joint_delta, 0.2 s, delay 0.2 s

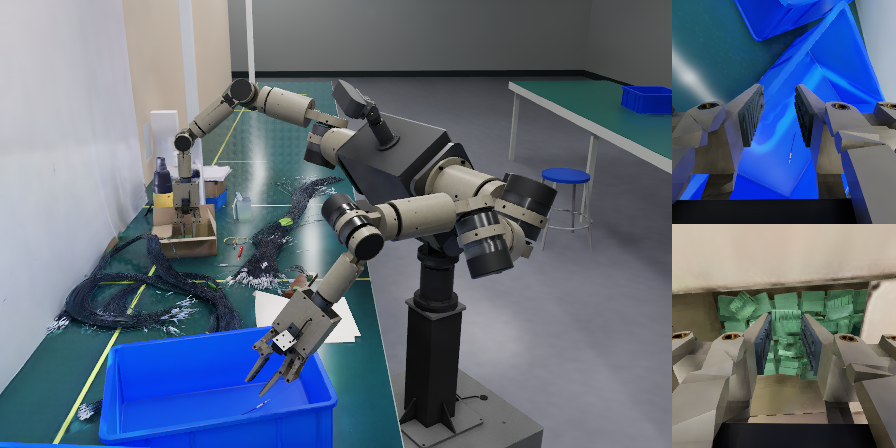R joints 54 42 98 57 -27 50 -90, 560 -641 72, 3 1 -100, 90 -44 2, 24. L joints -60 60 40 -41 -142 60 -28, 822 476 217, 50 -29 -82, 35 -79 50, 26. Base. Head -21 66. Camera 1219 1365 859, -49 -80 -34, -85 53 0

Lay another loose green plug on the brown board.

R629518478473475632515476 L500500500500500500500501 B500500500 E500500
